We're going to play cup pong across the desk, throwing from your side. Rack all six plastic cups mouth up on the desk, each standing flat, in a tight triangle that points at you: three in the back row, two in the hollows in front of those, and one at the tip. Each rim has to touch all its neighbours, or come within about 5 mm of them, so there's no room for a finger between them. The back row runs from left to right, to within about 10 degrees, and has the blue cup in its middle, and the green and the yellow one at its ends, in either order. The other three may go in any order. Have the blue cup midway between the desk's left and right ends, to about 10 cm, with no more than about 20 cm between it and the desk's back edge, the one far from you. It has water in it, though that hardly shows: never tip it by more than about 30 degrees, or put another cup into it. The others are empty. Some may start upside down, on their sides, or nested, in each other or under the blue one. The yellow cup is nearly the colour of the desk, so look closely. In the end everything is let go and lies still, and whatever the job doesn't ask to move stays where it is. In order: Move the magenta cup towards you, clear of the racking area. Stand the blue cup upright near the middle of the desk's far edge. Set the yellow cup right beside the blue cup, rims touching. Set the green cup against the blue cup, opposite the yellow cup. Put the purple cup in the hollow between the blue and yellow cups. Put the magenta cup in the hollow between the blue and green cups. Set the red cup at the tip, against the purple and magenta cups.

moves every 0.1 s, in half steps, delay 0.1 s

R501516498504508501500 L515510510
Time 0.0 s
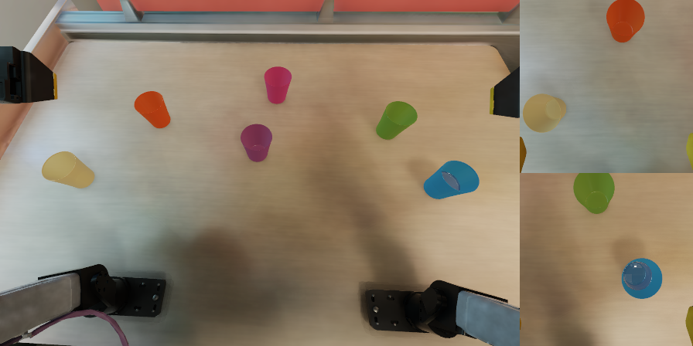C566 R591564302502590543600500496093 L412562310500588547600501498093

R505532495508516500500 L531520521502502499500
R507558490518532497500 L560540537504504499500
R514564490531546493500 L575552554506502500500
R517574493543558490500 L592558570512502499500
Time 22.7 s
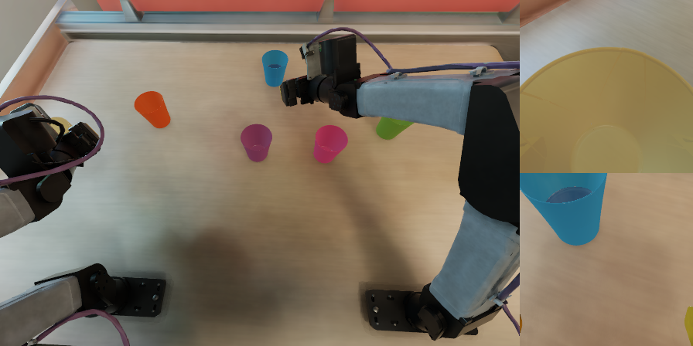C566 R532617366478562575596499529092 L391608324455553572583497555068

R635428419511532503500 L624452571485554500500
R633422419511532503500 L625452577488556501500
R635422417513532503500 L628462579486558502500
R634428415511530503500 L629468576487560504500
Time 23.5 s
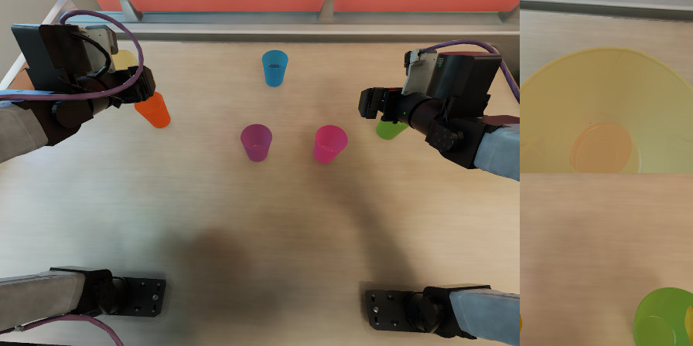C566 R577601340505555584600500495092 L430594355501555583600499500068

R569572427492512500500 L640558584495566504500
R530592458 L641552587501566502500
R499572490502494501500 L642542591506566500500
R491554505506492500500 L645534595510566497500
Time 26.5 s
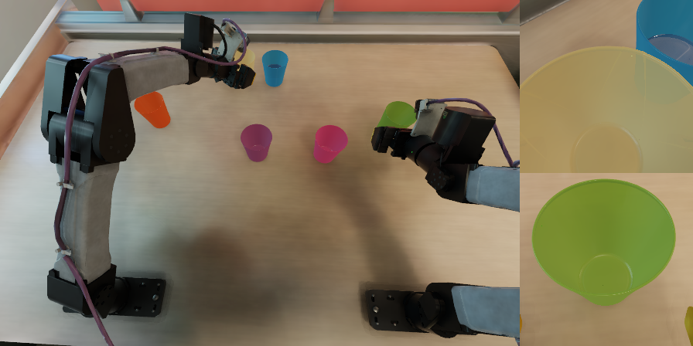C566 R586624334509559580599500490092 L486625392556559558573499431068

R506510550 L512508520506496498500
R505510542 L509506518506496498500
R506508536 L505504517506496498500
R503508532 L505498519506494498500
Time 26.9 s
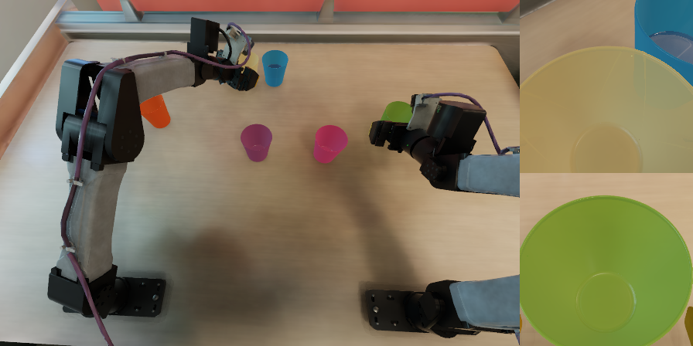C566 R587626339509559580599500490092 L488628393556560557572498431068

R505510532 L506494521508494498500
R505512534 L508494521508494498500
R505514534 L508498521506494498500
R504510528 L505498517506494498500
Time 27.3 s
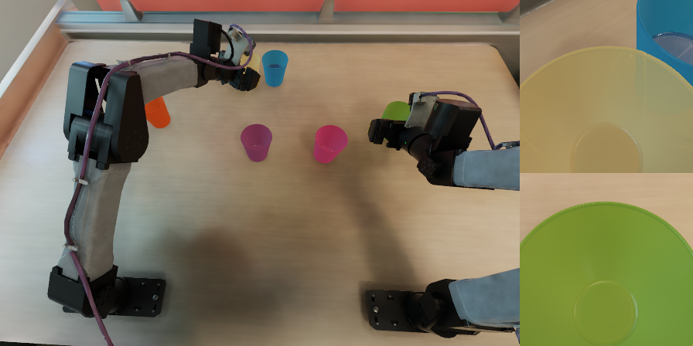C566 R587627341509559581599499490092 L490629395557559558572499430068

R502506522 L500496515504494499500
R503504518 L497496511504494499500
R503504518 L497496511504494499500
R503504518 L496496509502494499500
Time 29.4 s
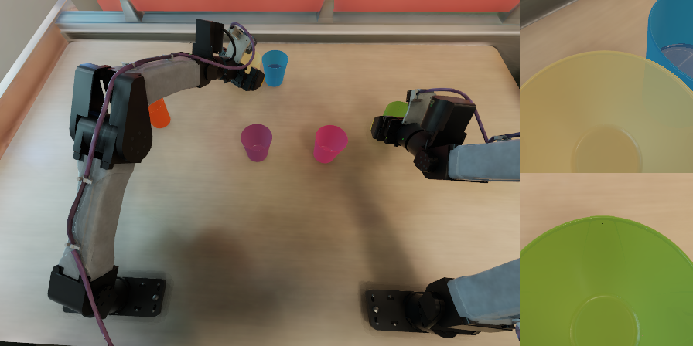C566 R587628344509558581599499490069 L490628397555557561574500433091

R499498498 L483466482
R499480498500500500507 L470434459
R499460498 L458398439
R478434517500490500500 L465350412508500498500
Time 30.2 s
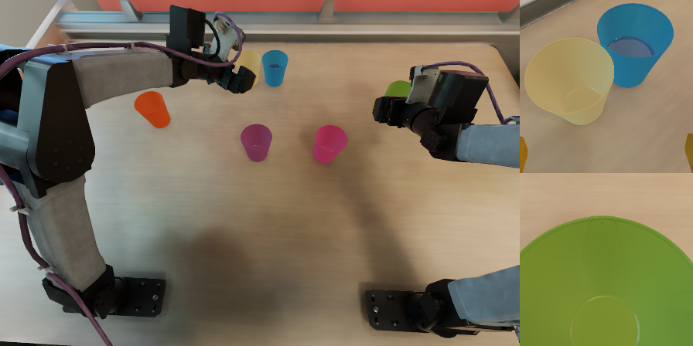C566 R580612356500553585600498501069 L484608373555559560574500433091

R363498575485438500500 L507416345
R364532569481436499500 L501420346503494497500
R363542567481436499500 L494416350503492497500
R361542568483436499500 L489452347503490497500
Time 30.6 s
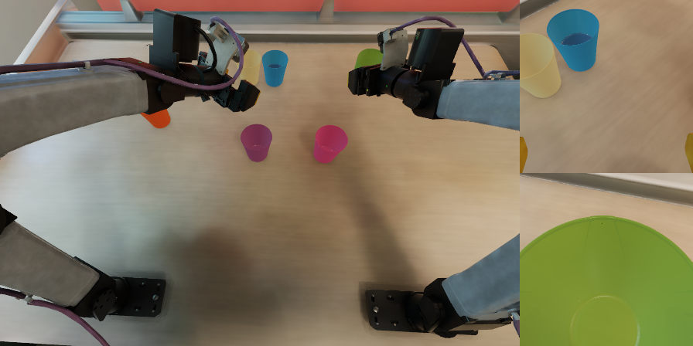C566 R561610373476553581595497530069 L488597349556557559573500431091

R359540568485436498500 L488492346500490500500
R370542555487446499500 L483564366497490503500
R382546539485456500500 L483606395497488503500
R408548513484470500500 L483614430500488500500
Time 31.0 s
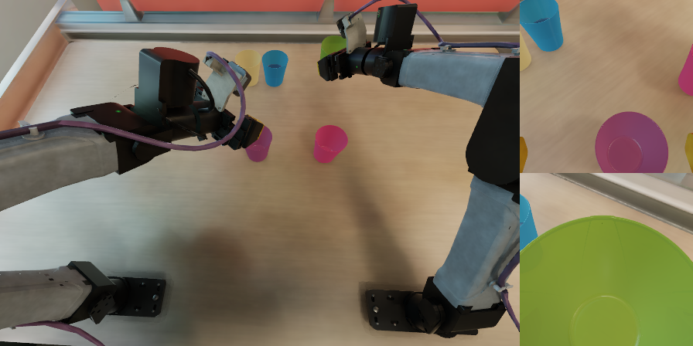C566 R542612388457553573585495553069 L489603325556560558573499431091

R428544503484480500500 L486596450505488496500
R455534488485488500500 L493556475510490493500
R473526487488492501500 L496540485510492493500
R485520483488494501500 L493518496509492493500
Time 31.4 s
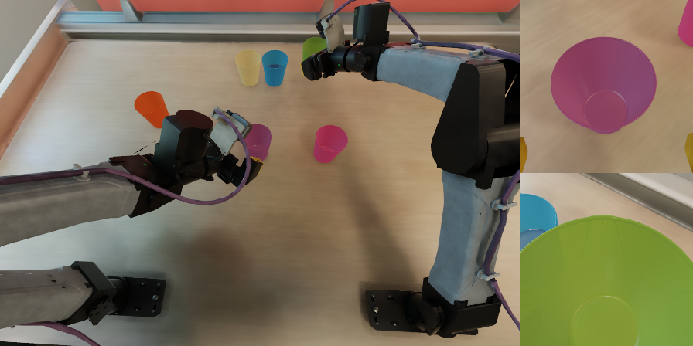C566 R535615390453555569581496558069 L488618318554560559574499433091

R487520485490494501500 L491506498507494496500
R487518485490494501500 L489500499505494496500
R487518485490494501500 L486506494
R488516487492496500500 L485512490
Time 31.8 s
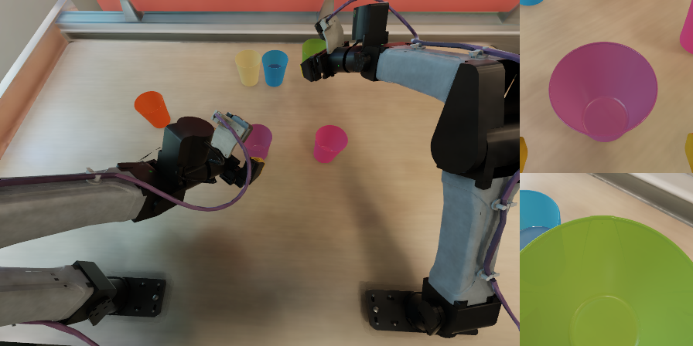C566 R535616390453557567581498559069 L489617319555556562576499434091

R489512491494496502500 L484516488
R492508494 L487512489
R495504495 L493500496
L498494499
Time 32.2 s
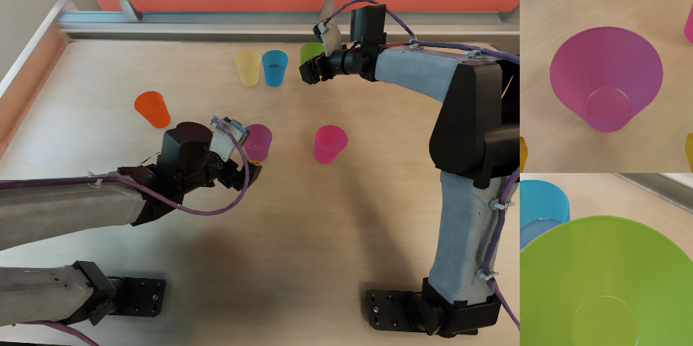C566 R534618388451558565580500560068 L487620317553558562576499435091

L500492500
L500492500
L500492500
L500492500
L500492500
L500494500
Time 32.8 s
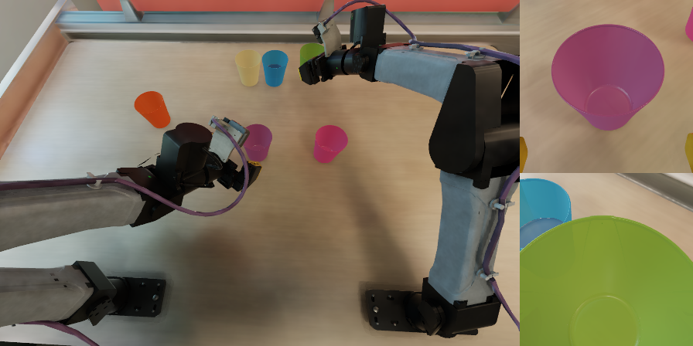C566 R534618388451558565580500560068 L487619317553557562577500436091

hold
hold
hold
R492514508 L513514515
R486528516 L526528528
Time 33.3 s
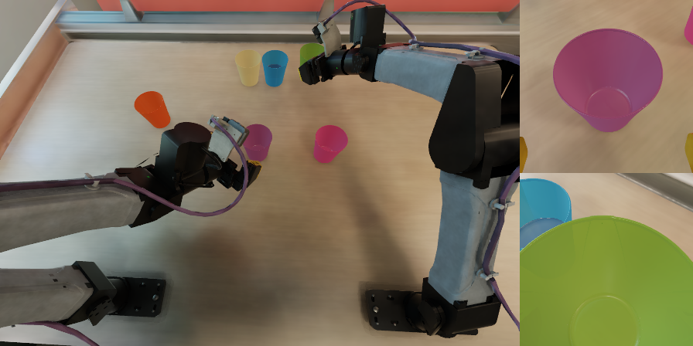C566 R533618388451558565580500561068 L487619317553557563577500436091

R486526516 L526528528
R486526523 L532530535
R489512526506504500500 L536514540
R490502532508504500500 L540510545
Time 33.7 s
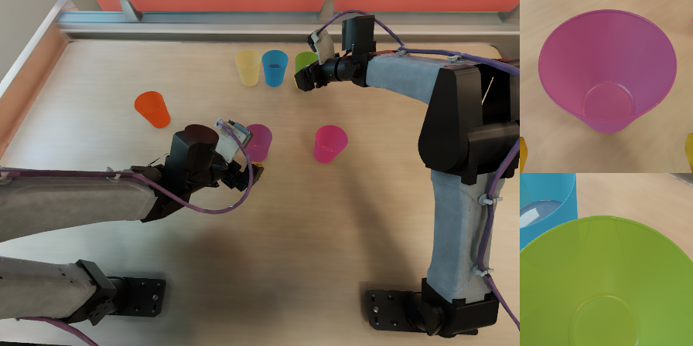C566 R531625388450560562579501562068 L489624320552559562576500436091

R490498532508504500500 L536514540
R494500531508506500500 L530514533
R499500525506506500500 L526512528
R503500524506508500500 L523510525
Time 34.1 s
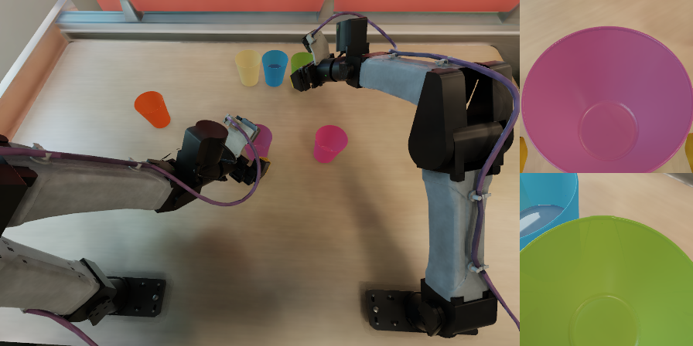C566 R528627390449560562578501563068 L492626324553558562576500436091

R501498527506508500500 L523512525
R500496529506508500500 L523514525
R499496527506508500500 L523516525
R500498523506508498500 L520514521
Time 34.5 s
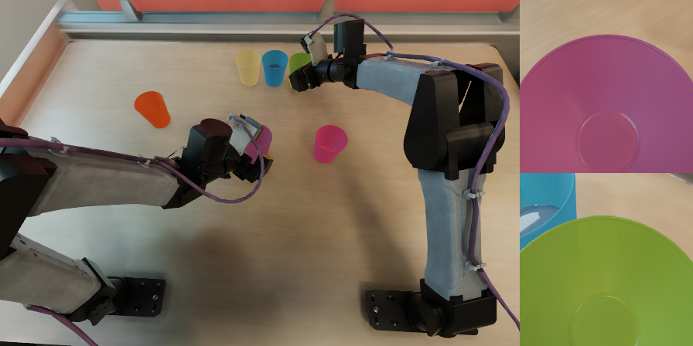C566 R527628392449559563578500563068 L494628326553557562576500435091

R505496519504508499500 L516510519
R507496519504508499500 L513508515
R507496517504508499500 L513508515
R509496516504508499500 L512508513
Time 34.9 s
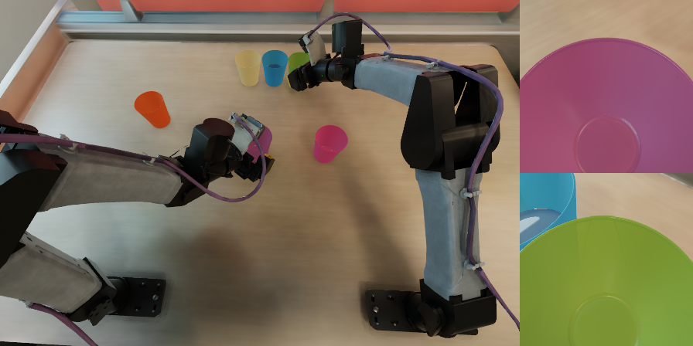C566 R527628392449559563578500563068 L495628326553557563576500435091

R509496516504508499500 L512508513
R506496513504506499500 L509508510
R505496509 L505506505
R504496505 L503502503
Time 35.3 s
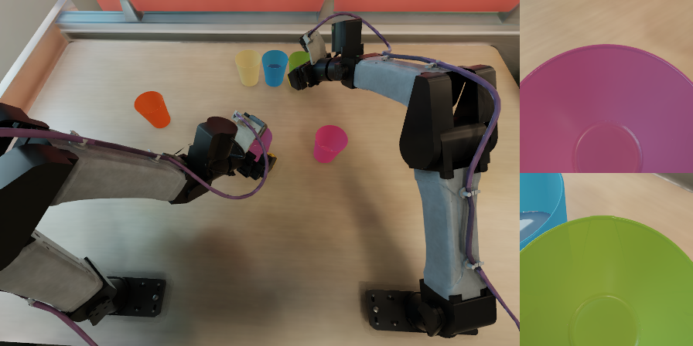C566 R527628394451559565579499561068 L496629328553557562576500435091

R501496504
R501498504
hold
hold
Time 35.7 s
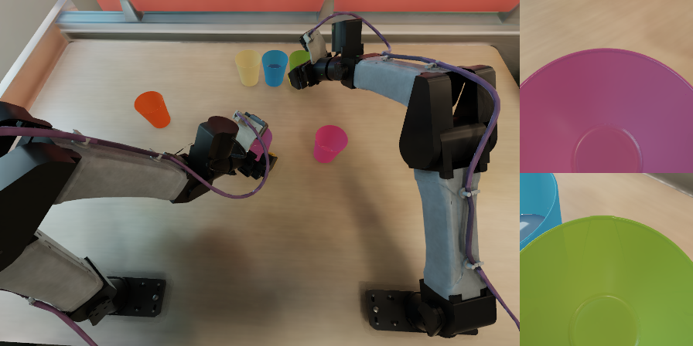C566 R528628394452558566580498560068 L496629328553557563576500435091

hold
hold
R499498498500500500525 L499502498500500500473
R499498498500500500525 L499502498500500500473
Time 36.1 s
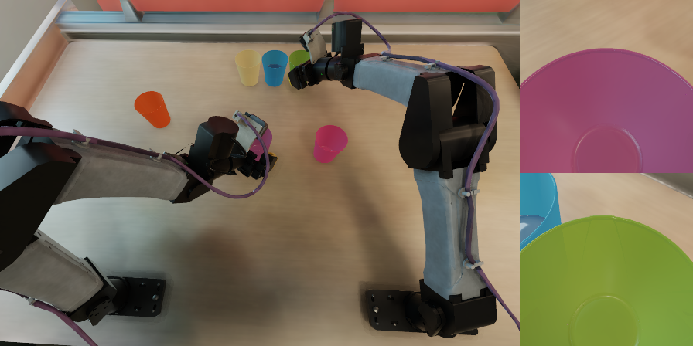C566 R528628395452558566580498560078 L496629328553557563576500435080

R501500498498500501515 L499502498500500500485
L499500498
R512488482
R522476469
R541456437 L498482499499500502506
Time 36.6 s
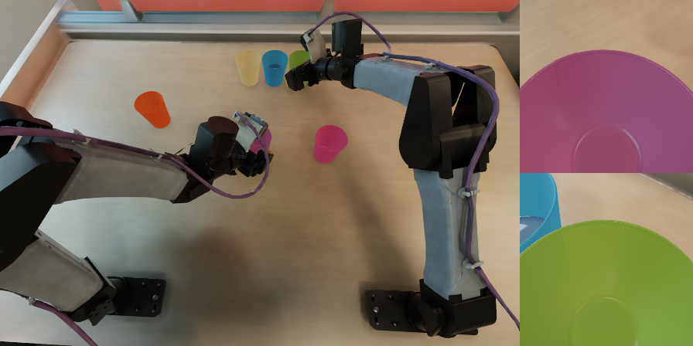C566 R528630393452559565580499560092 L496629328553557563576500436069

R551416415 L498462499
R554370396511504503500 L498438523498498501500
R552344388520508505500 L499414548500496500500
R539358371522512504500 L502414595502488499500
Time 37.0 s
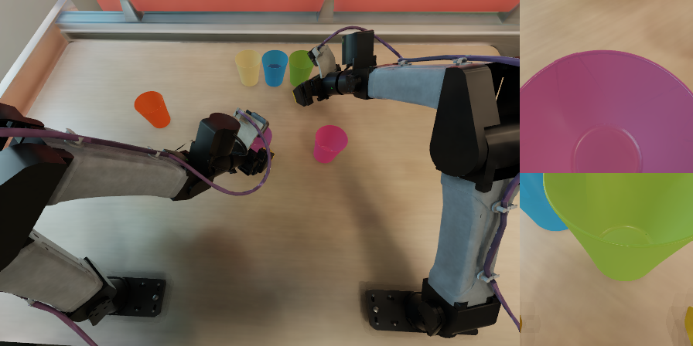C566 R535624375454564562581502558092 L498625330553558562577500436068

R530384363518516503500 L495434624502482499500
R529412357511520503500 L487466641497468503500
R526424354509522502500 L481510640490458507500
R522432349509524502500 L473538620484458509500
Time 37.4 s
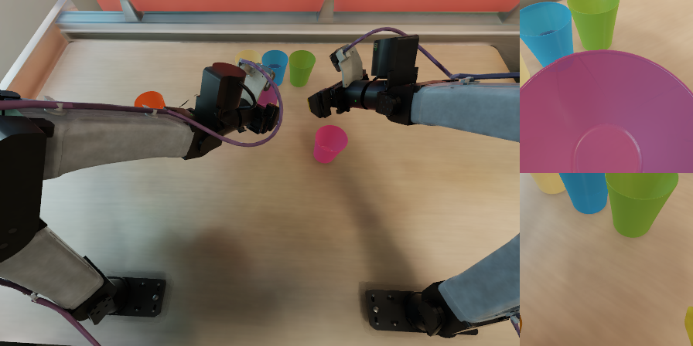C566 R540611351459561568586500552092 L502611354547551572584499446068

R524438346509524502500 L463538606484462509500
R528482353507526502500 L454532581487472506500
R531526358504526501500 L453526563491482505500
R528572384500522500500 L461524532491490507500
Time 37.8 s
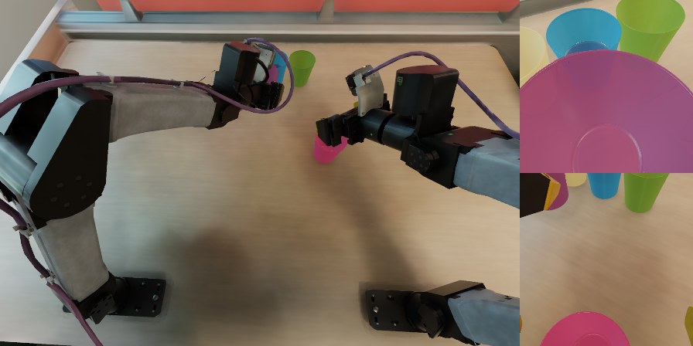C566 R542606327464557573590500544092 L499615369536554577591499458068

R527588411500520500500 L473520514491494507500
R521562450504518501500 L483514505493496504500
R517534470511514503500 L487508504495498504500
R510502491514510504500 L487508504495498504500
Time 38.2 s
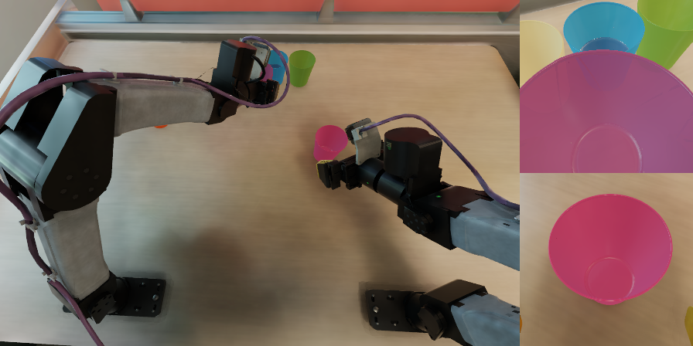C566 R544621314470562573592500539092 L498616370534555576592499460068

R508494498511508503500 L485508506495498504500
R506494498509506502500 L487506506
R507498494504504501500 L488506503
R508504492 L492506500
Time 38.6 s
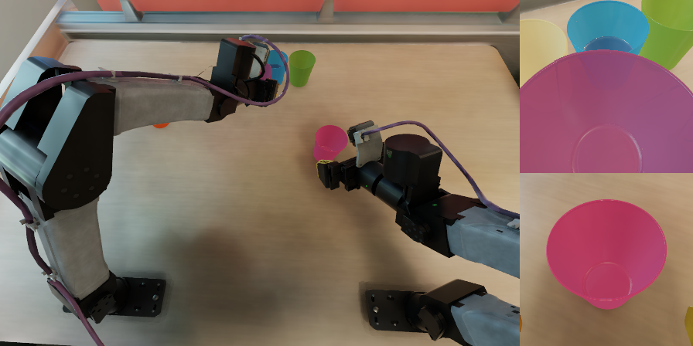C566 R544619315470557576593500537092 L496617370533557576592499461068

R509508489 L498506499
R507506490
R505498495
R502492499
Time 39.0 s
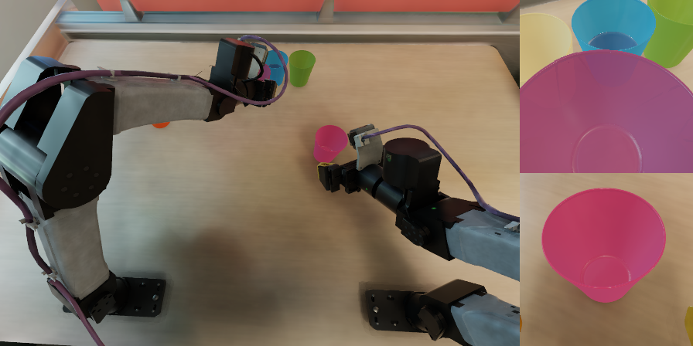C566 R545622313471559576593500536092 L496617370532557575592499461068

R499490502
R498494501
hold
hold
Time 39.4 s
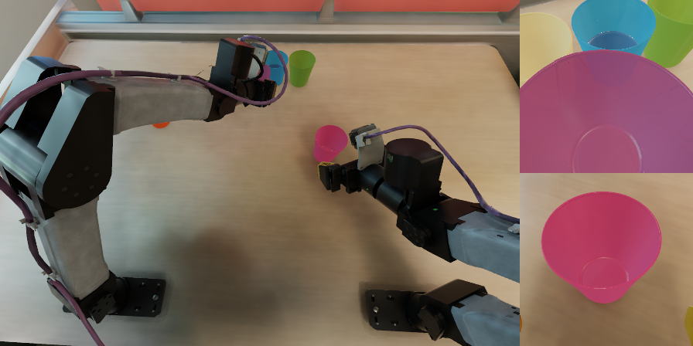C566 R545620313471558577594500535092 L496618370532557575592499461068

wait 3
R492512517 L503514512
R487520535 L506530523
R486522533 L506528523
R485516542 L507524525
R482500549507500502500 L509508526508502498500
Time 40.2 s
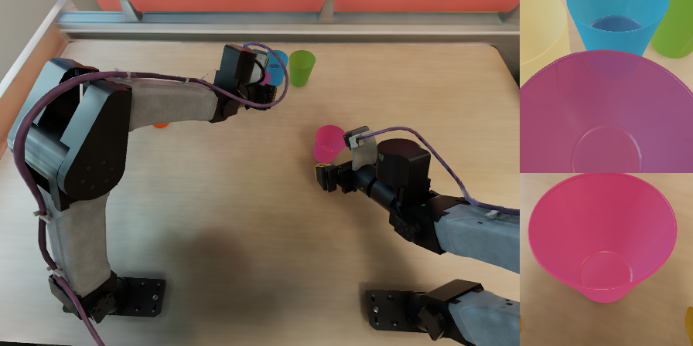C566 R544625315472560575593500535092 L496625372530561573592500462068

R482500553507500502500 L513498532511502495500
R484504546 L512498530511502495500
R486502539 L511498526510502497500
R488502532 L511492524510502497500
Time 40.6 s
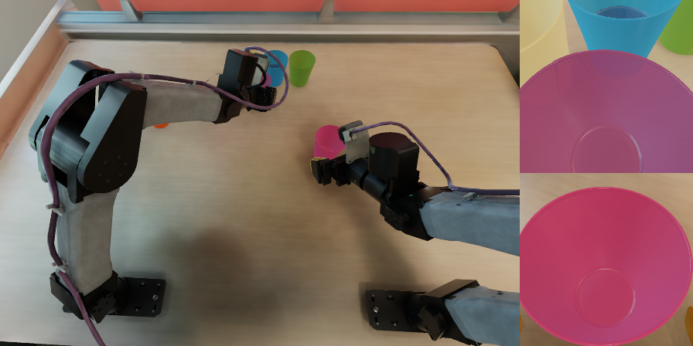C566 R542627320471559576594500535092 L497629375530560574592500462068

R490502530 L511488524510502497500
R489506528 L508492523508502498500
R490508530 L508494523506502498500
R490508530 L506498521506502498500
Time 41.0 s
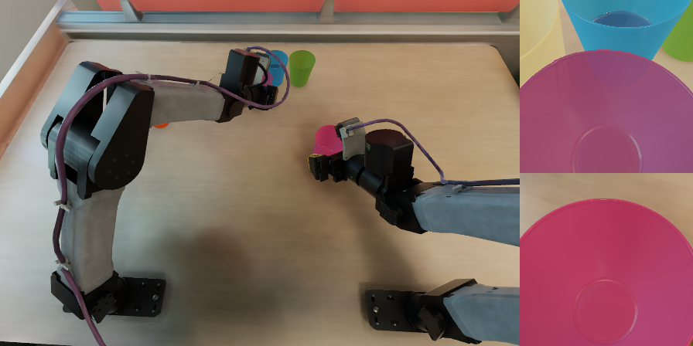C566 R541627323471558576594500535092 L498629377531559575592500462068

R490504525 L504496515
R493502521 L503496510
R494502516 L504498507
R496504514 L504498505
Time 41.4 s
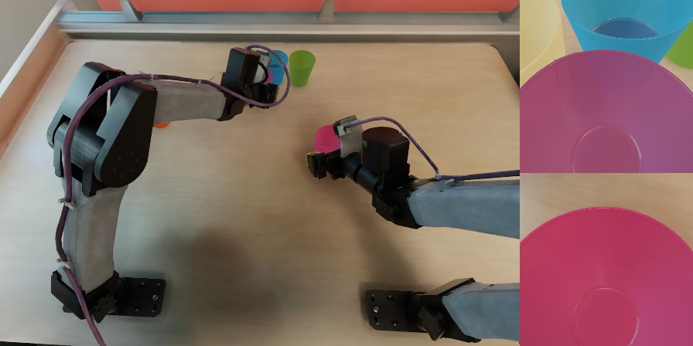C566 R541628324471558577594500535092 L498629379531558575593500462068

R496504514 L504498505
R496504514 L504498505
R496504509 L501498504
R497502505 L501498504
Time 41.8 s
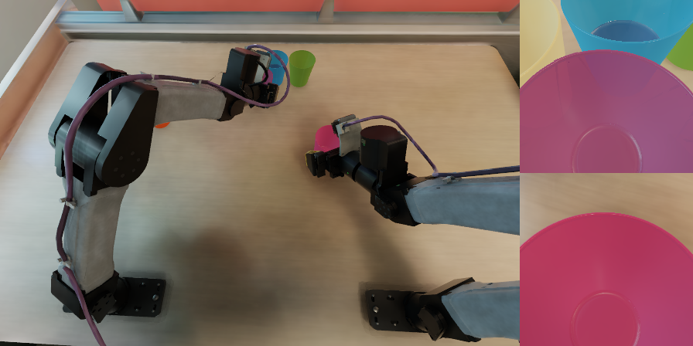C566 R540628326471558576594500535092 L498629379531557576592501462068

L501498502
hold
hold
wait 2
R500500500500500500472 L502498499500500500524
